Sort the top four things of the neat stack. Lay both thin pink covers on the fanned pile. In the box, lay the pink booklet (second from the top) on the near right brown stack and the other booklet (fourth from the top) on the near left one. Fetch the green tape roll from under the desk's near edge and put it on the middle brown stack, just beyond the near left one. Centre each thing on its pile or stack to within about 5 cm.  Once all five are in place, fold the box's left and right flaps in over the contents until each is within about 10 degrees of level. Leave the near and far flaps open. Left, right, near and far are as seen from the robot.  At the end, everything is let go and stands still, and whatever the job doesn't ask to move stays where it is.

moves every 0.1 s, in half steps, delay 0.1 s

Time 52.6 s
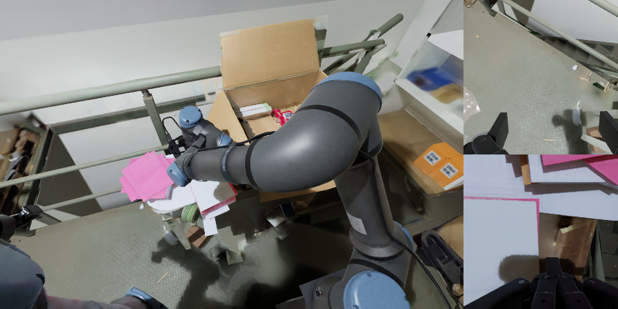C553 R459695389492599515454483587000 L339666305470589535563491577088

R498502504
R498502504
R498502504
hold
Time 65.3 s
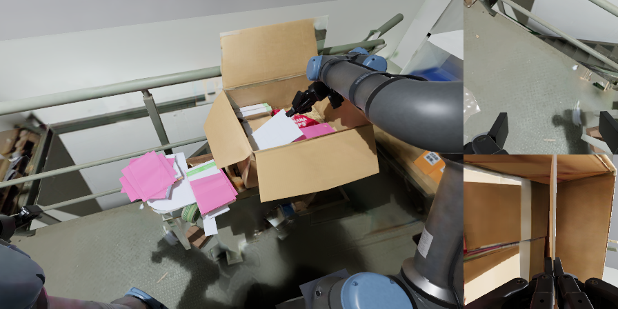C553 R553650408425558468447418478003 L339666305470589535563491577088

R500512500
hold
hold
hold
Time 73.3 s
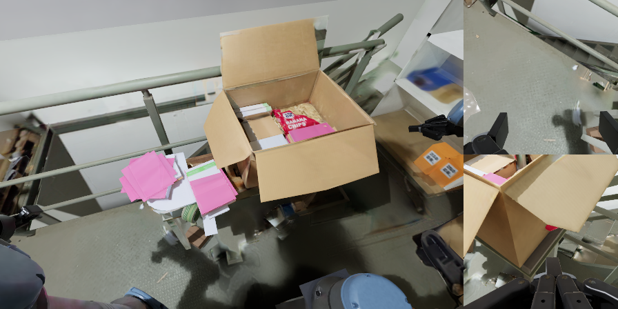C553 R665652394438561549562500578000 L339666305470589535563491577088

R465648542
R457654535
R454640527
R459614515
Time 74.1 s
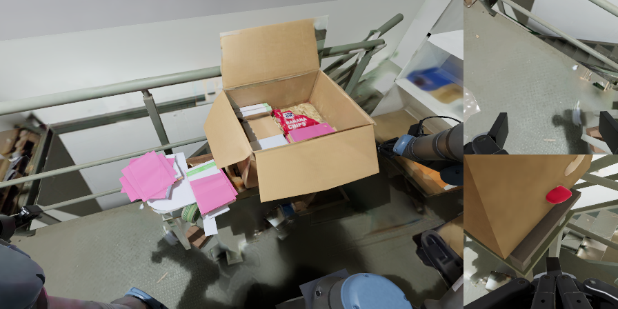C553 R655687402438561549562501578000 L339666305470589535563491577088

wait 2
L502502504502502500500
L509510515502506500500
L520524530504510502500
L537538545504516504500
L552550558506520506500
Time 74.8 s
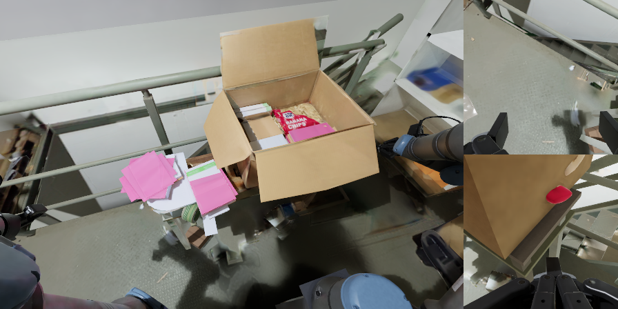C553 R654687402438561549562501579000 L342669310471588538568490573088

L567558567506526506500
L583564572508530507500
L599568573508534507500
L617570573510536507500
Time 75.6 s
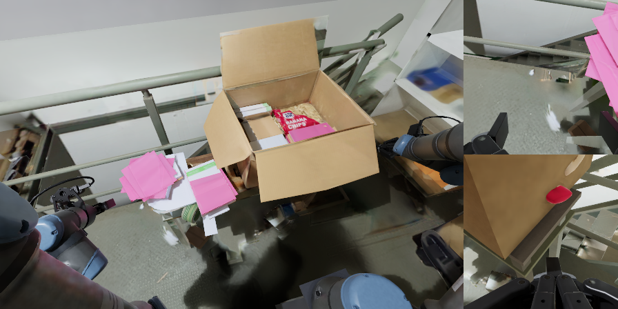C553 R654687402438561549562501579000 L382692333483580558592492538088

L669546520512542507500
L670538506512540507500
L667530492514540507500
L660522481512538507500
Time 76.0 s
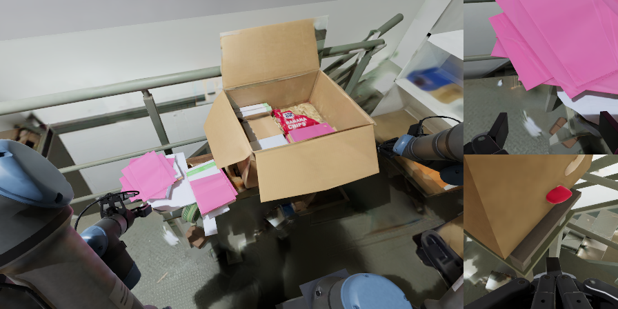C553 R654687402438561549562501579000 L413699336495574567599495512088

L648516473512536505500
L635508470510532505500
L617504466510528503500
L599498467508524505500
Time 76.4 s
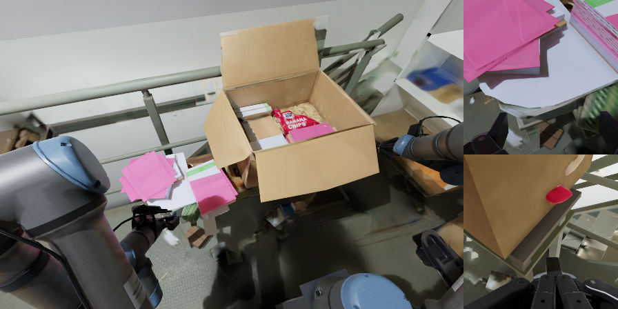C553 R654687402438561549562501579000 L438701330508570571600498491088

L580496470508520503500
L560496476506516502500
L535498485502510500500
L517500493
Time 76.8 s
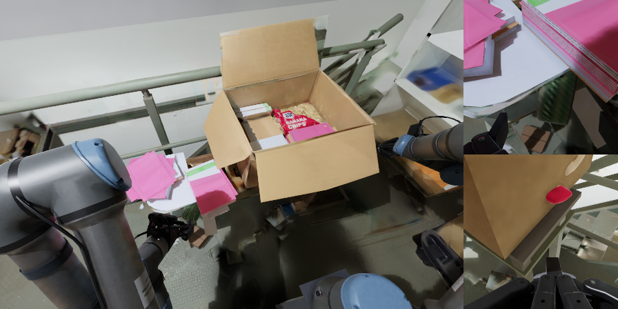C553 R654687402438561549562501579000 L449701326514567573598500481088

L504500498
hold
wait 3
L499510508502502500500
L498538526506504498500
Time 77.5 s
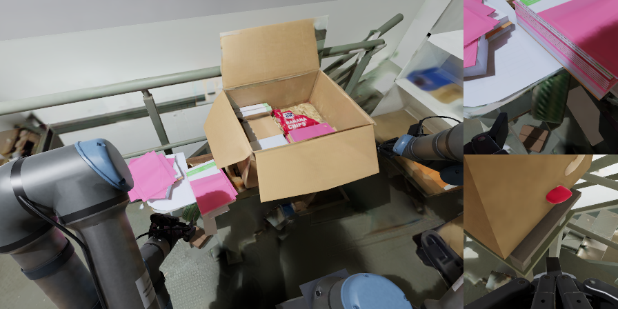C553 R654687402438561549562501579000 L450701326515567573598500480088

L499574540512510497500
L501600542514512495500
L506602530514512497500
L507576517510508499500
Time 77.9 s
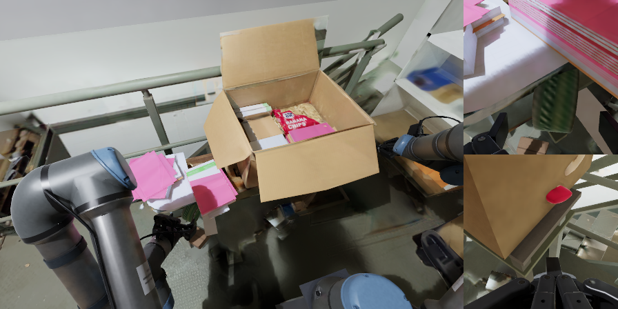C553 R654687402438561549562501579000 L450716333521561577596500473088

L506538504504504498500
L500510500
hold
hold
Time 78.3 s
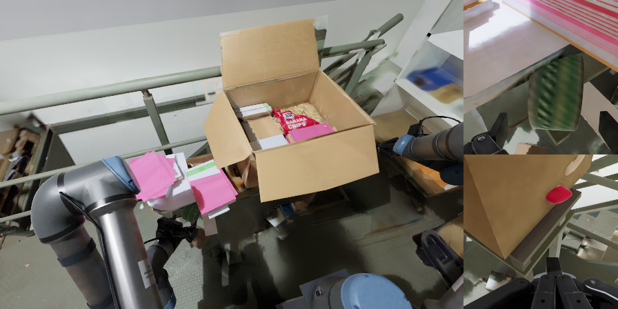C553 R654687402438561549562501579000 L451721334523559577596500472088

hold
hold
L505506508502500502489
L511512517502500502489
L513514519502500502489
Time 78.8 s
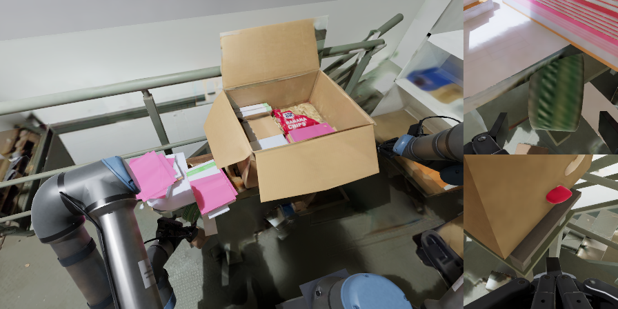C553 R654687402438561549562501579000 L451722335523558578596501472077

L509516519500500500495
L506518523500500500495
L505516520500500500495
L503508510500500500460
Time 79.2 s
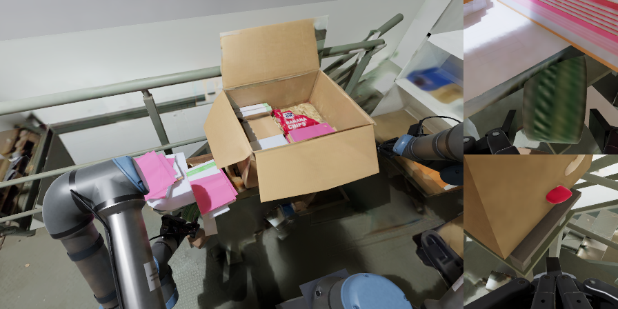C553 R654687402438561549562501579000 L453725339523559578596501472072

L500502502500500500460
L500500500500500500460
L500500500500500500460
L500500500500500500460
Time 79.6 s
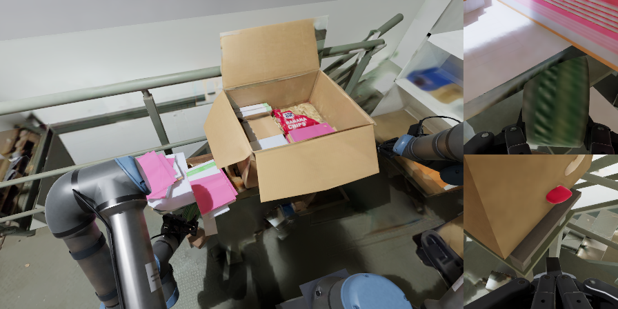C553 R654687402438561549562501579000 L453725339523558578596501472050

L500500500500500500460
L500500500500500500460
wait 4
L501500490
L501500480
L502500472
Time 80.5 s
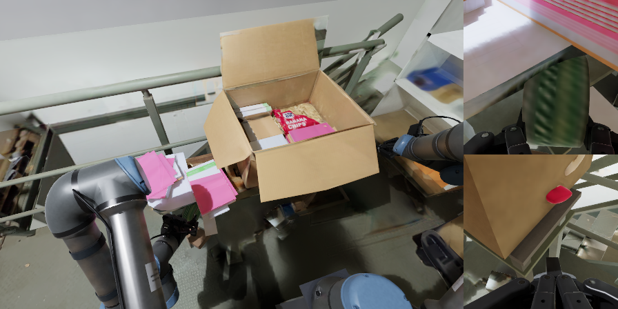C553 R654687402438561549562501579000 L453725337523558578596501472050

L502500472
L500500472
L500502472
L500500472500492500490
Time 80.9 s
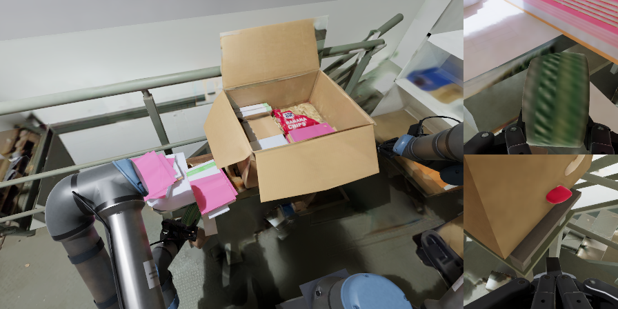C553 R654687402438561549562501579000 L453725332523558578596501472050

L502498472500484500490
L500498470500470500490
L498500470500460500490
L498500472500454500490
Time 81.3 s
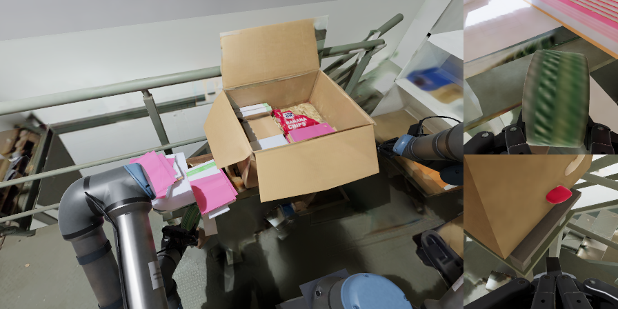C553 R654687402438561549562501579000 L453724327510558581599501487050

L498500472500454500490
L500500474500456500490
L498498474500456498490
L502476468500462500490
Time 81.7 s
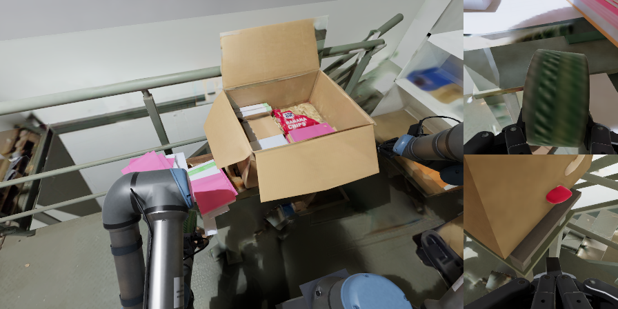C553 R654687402438561549562501579000 L453724322487559580599501516050

L507456462500468500490
L510418467502482500490
L508400478502492500490
L503376490
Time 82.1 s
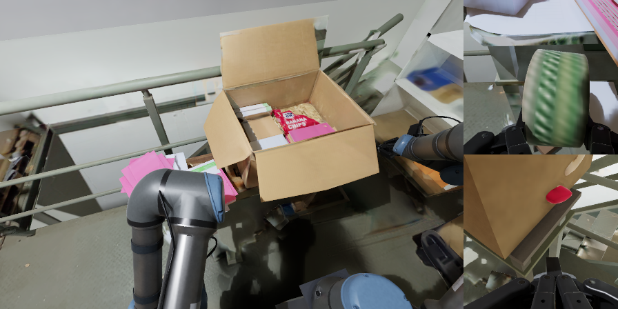C553 R654687402438561549562501579000 L454710316475558577595500530050

L502370496
L500364498
L500366500
L513372517
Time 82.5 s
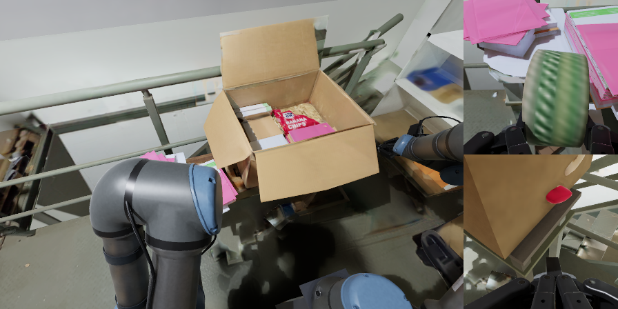C553 R654687402438561549562501579000 L454689316475559577595501530050

L526376534498500498490
L540384555
L546390563496500498490
L551398572496500500490
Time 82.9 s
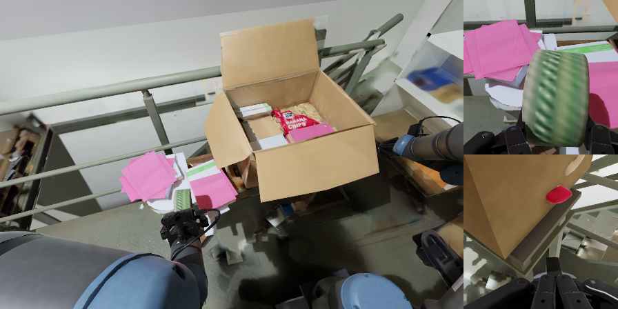C553 R654687402438561549562501579000 L461665326476561576595500530050

L553398572494502500490
L555402574
L555402576496500498490
L555406576496500498490
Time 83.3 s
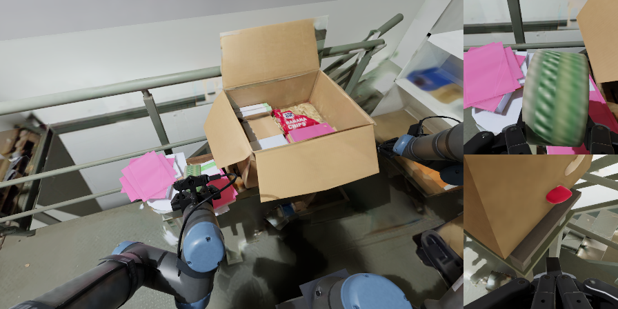C553 R654687402438561549562501579000 L471648339477563574596501529050

L554402578494500498490
L557406576494502500490
L556404578
L557408576496500500490
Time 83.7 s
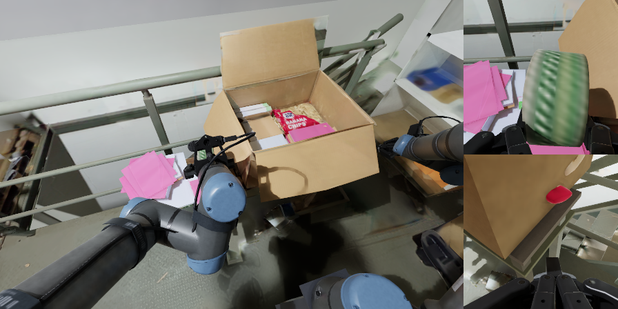C553 R654687402438561549562501579000 L480632352478566572596501529050

L556408578494500500490
L556410578494500500490
L556408578494500498490
L556410578494500498490
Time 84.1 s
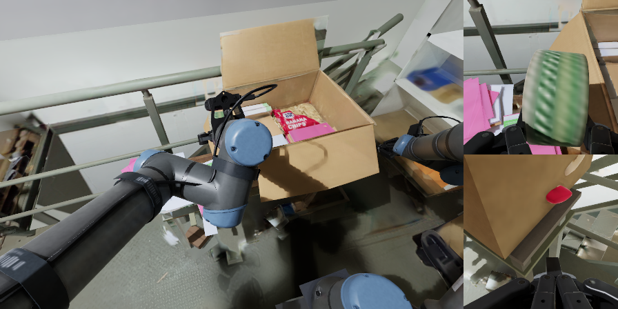C553 R654687402438561549562501579000 L490616366478568570596502529050

L558408578
L558410578496502500490
L558410578494502500490
L536444551
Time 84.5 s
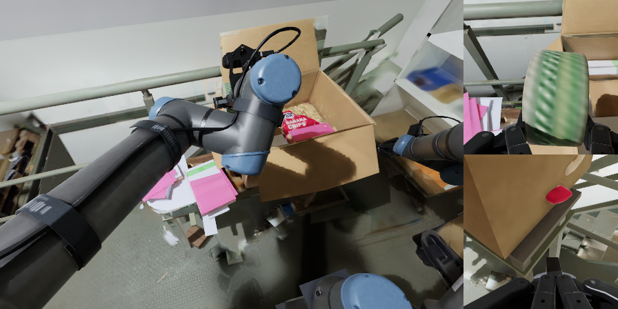C553 R654687402438561549562501579000 L500599380479571568596502528050

L517478521
L500506500
L502500500
hold
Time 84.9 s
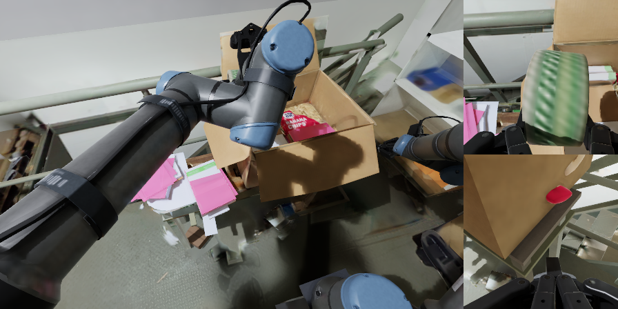C553 R654687402438561549562501579000 L503596383479572567596502528050

hold
L507510513
L525544542498500500490
L548594580496500498490
L570644611492500497490
L581686624490500497490
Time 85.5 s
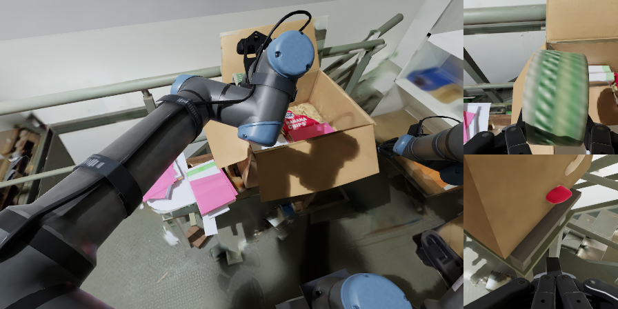C553 R654687402438561549562501579000 L512614398480574565596502528050

L583714622490502499490
L578728608490502497490
L568718587490502497490
L552682562492500497490
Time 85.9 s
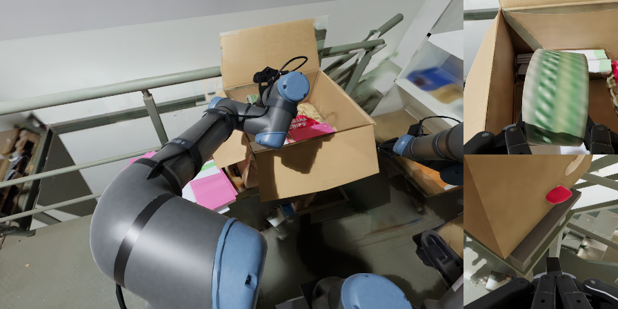C553 R654687402438561549562501579000 L524649415482577561596502527050

L532622534
L513558513
L504516502
hold
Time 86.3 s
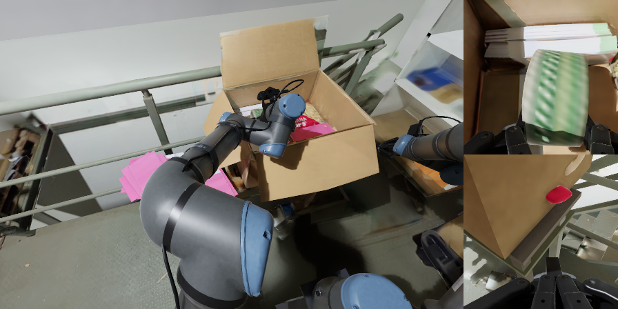C553 R654687402438561549562501579000 L528665420482579559596502527050

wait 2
L502504500
L502506500498500500490
L500506502
L500504500
L498506500
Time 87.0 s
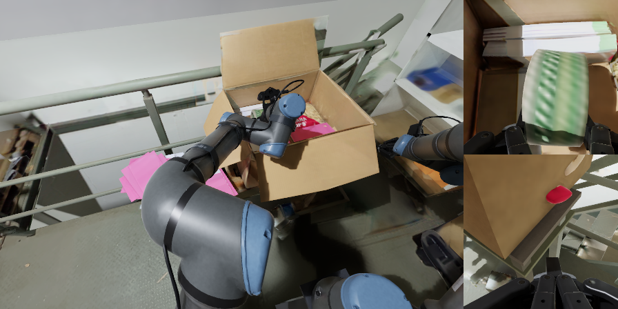C553 R654687402438561549562501579000 L528665420482579559596502526050

L498506500
L498506500
L500500500
hold
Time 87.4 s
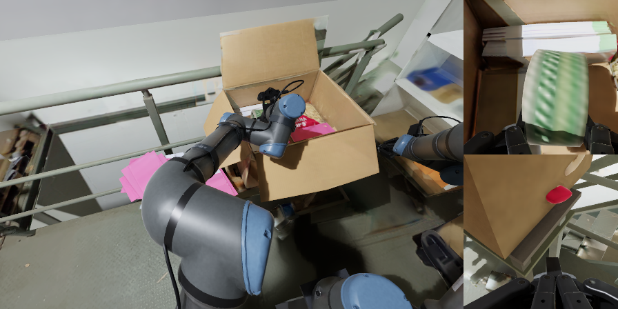C553 R654687402438561549562501579000 L528666420482579559596502526050

hold
hold
L500500500500500500526
L500500500500500500526
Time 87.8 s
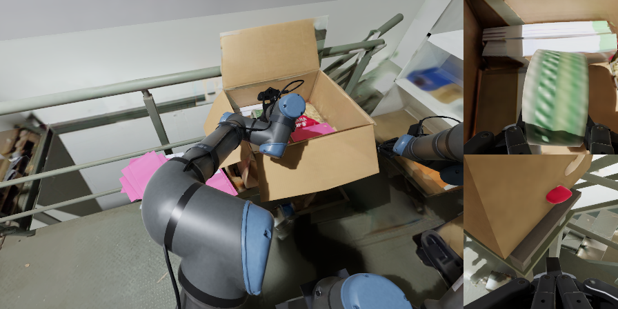C553 R654687402438561549562501579000 L528666420482579559596502526050

L500500500500500500526
L500500500500500500519
L500500500500500500507
hold
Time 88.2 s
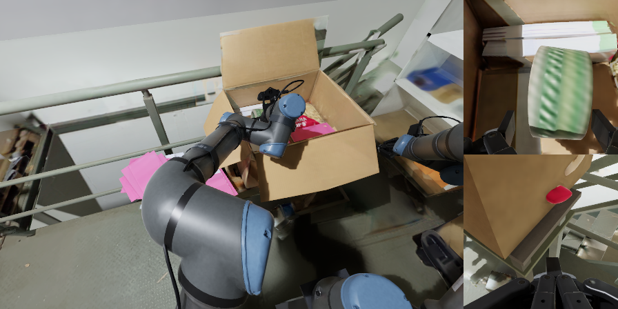C553 R654687402438561549562501579000 L528666420482579559596502526076

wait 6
L503460488
L508418476
L510380469502500500485
L512372469502500500485
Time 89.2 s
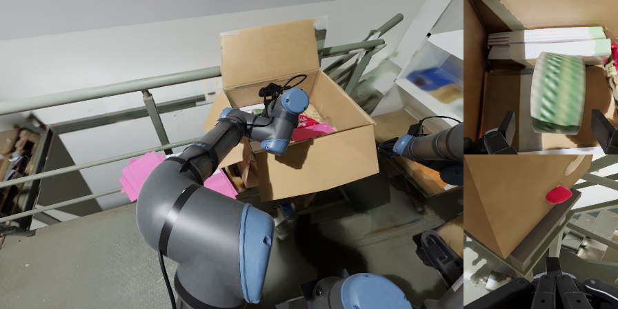C553 R654687402438561549562501579000 L529655416482579558596502526075

L500376470504502500460
L492384467504504500460
L479398454510508501460
L472408444512510499460
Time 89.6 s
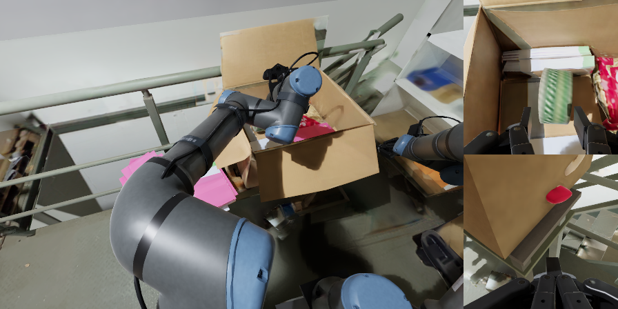C553 R654687402438561549562501579000 L528634410483578561597502524030

L467414433514512499470
L467416431514512499482
L479446456510508501500
L491476481506504500500
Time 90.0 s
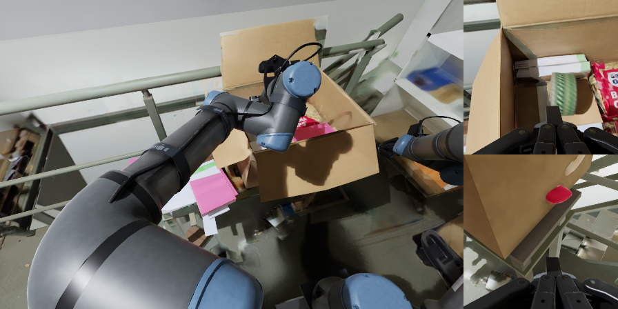C553 R654687402438561549562501579000 L523620399488572568598500518001

hold
hold
hold
hold
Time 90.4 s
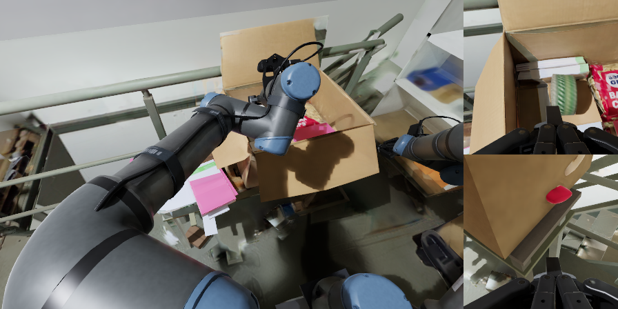C553 R654687402438561549562501579000 L523620399488572569599500517001

L496500498
L493506489502502500500
L485516479504504500500
L478526466506506498500
L469534454506508498500
L462540439508510499500
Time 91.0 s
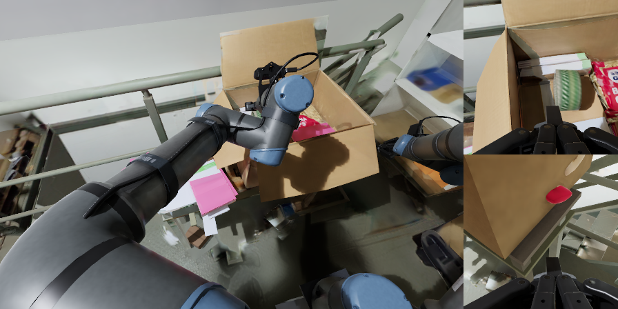C553 R654687402438561549562501579000 L519625393491570571599499514000

L457544425510510499500
L452546412512510499500
L449544400514512499500
L446542390514512501500
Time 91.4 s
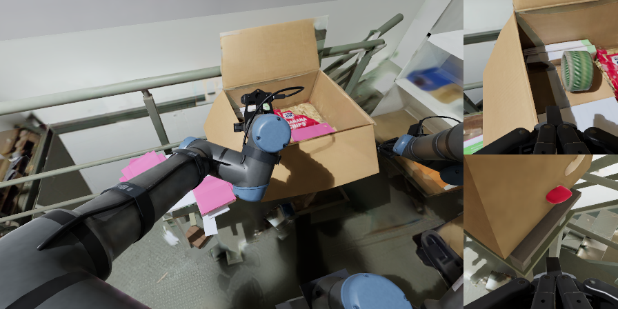C553 R654687402438561549562501579000 L510634375497563577600498506001

L444540382514512501500
L445534380514510501500
L447528380514510501500
L452524384512510503500
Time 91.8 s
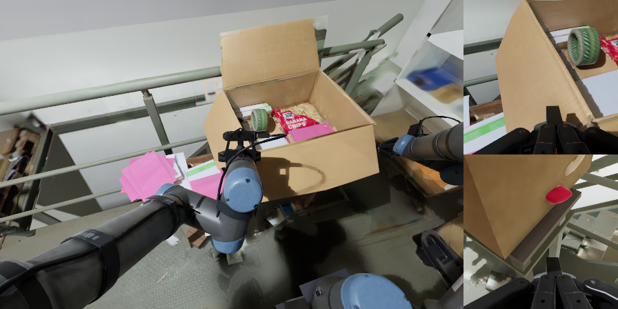C553 R654687402438561549562501579000 L501640356501557582600498500001

L458518395510508503500
L464512411508508501500
L473508432508504501500
L483504457
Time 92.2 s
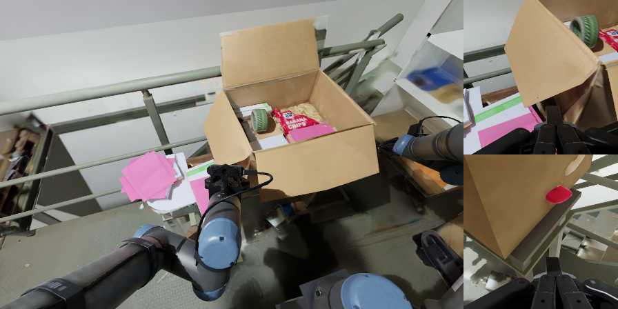C553 R654687402438561549562501579000 L494643339504552585600500495001

L493502481
L498498496
hold
hold
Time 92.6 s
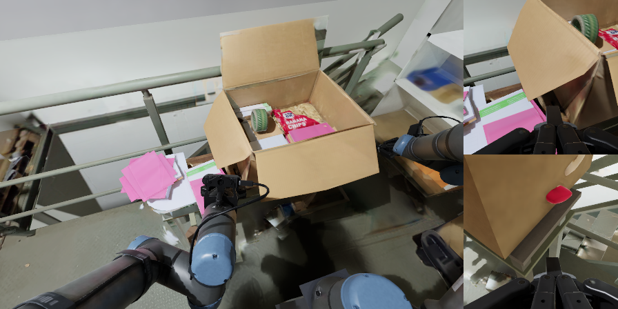C553 R654687402438561549562501579000 L493643337504552586600500495001

hold
L503506508
L510526529
L518554557
L522584580
L524612590
L522632588
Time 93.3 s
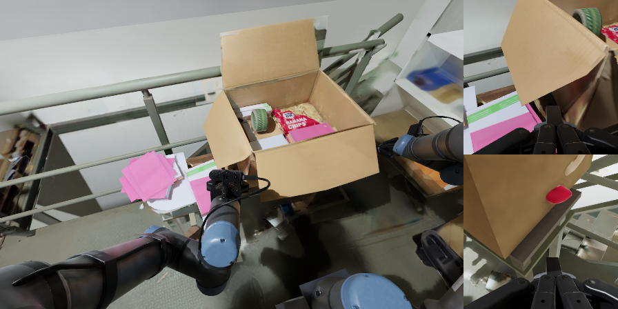C553 R654687402438561549562501579000 L497656349504551586600500495001

L518644578
L514638561
L509618543
L504578524
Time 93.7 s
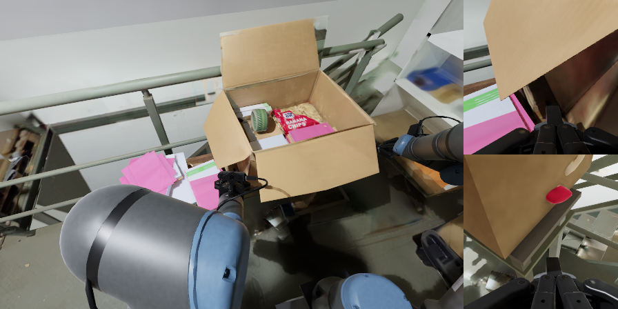C553 R654687402438561549562501579000 L500681361504552586600500495001

L501536510
L500508502
hold
hold
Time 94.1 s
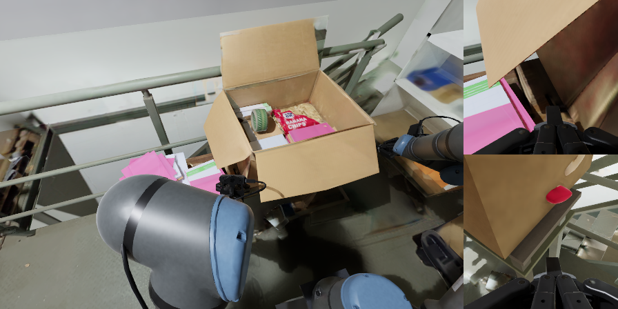C553 R654687402438561548562501579000 L500685363504552586600500495001

hold
R494492506 L500496506
R487484513 L501492510
R483476519 L501488514
R485474519 L503488512
R487472519 L501488512
R487472519 L503488512500502500500
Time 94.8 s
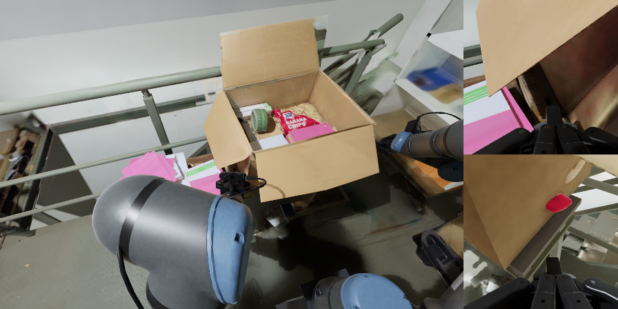C553 R651684405438561548562501579000 L500684365504552586600500495001

R485472519 L501488512
R485474519 L501488514
R485474519 L501488514
R487472519500498498500 L503486514
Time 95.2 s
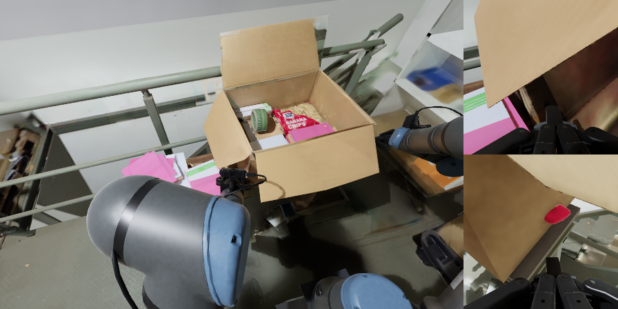C553 R648680408438561548562501579000 L500682367505552585600500494001

R485472519 L503486512
R485472519 L501486512
R485474519 L501488512
R487472519 L501488514
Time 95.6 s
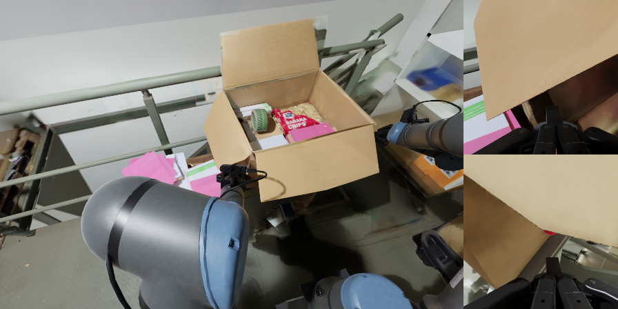C553 R645676411438562548561501579000 L500679369505552585600500494001

R491482513 L501492508
R496490506 L500496504
R506472502 L496474498
R510448501 L494450496
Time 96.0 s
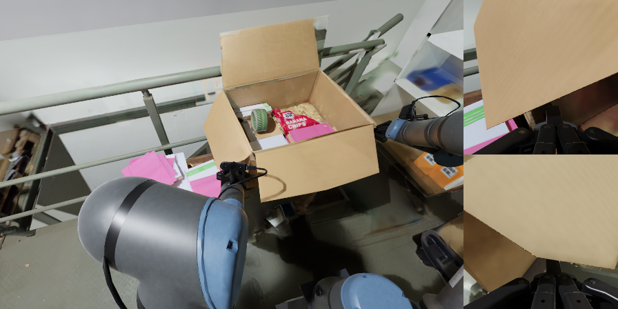C553 R644673413437562547561501579000 L500678370505552585600500494001

R527422508 L467424488
R539416513 L443416480
R543406517 L429400477
R535404515 L439392480
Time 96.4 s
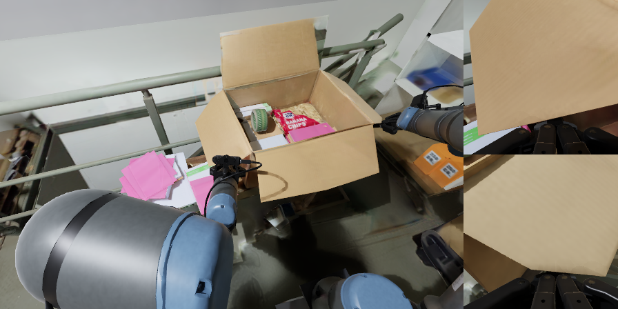C553 R650659415438562547561501579000 L492663367505552585600500494001

R523400514 L455384487
R513402511 L464382493
R496404504 L490384499
R484408497 L510386505
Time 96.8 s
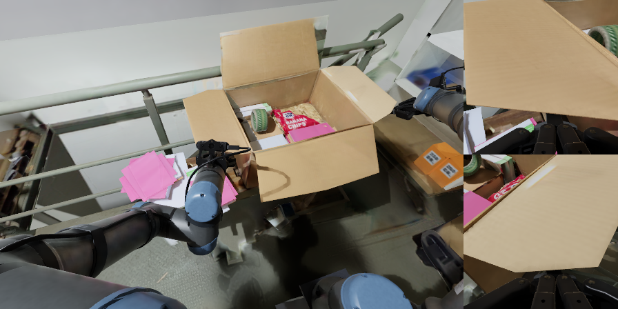C553 R653643417438562548561501579000 L485642366505552585600500495001

R465416489 L541394509
R455420485 L557402512
R459446485 L555440512
R469468488 L541472511
